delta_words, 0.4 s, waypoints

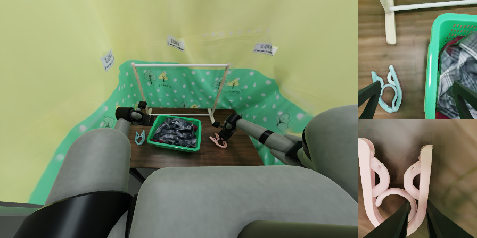R 322 645 410, -4 100 3, 77 1 64, 22. L -220 497 457, 7 82 57, 99 -1 -11, 89. Base. Camera 677, 0 72 69, 100 0 0

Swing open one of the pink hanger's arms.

R right 2 up 16 away 3 tipaway 0 close 9 L right 0 open 1 B500500500
